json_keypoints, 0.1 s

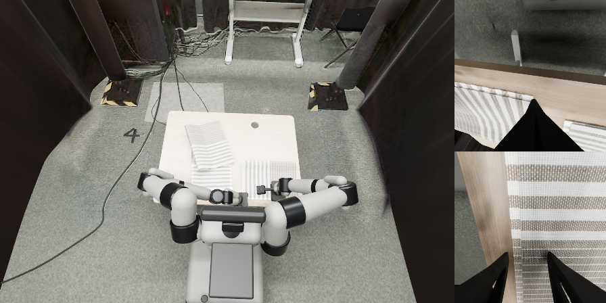R 256 -243 18, 1 -1 -100, 100 2 1, 45. L 219 -59 34, 24 -25 -94, 6 97 -25, 0. Camera -177 27 1299, 47 0 -88, 3 -100 2
{"right": {"points": [254.1, -241.8, 138.1, 223.0, -243.2, 17.7, 288.1, -242.0, 18.5]}, "left": {"points": [190.4, -28.5, 146.7, 219.8, -49.1, 31.7, 218.6, -68.4, 36.7]}}

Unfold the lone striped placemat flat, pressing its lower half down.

{"right": {"points": [253.3, -241.4, 135.9, 221.5, -242.1, 15.6, 287.3, -240.9, 16.2]}, "left": {"points": [190.5, -28.3, 146.7, 219.8, -49.1, 31.7, 218.6, -68.4, 36.7]}}
